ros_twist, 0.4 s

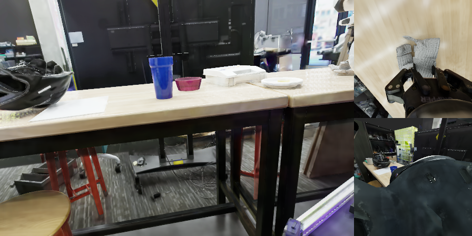R 350 -662 56, 1 0 -100, -75 66 0, 48. Camera -81 594 168, 82 -48 -31, -52 -85 -7

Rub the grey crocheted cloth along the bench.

twist: {linear: {x: 0.041, y: 0.051, z: 0.001}, angular: {x: 0.00, y: 0.00, z: 0.00}}
gripper: {position: 0.009}
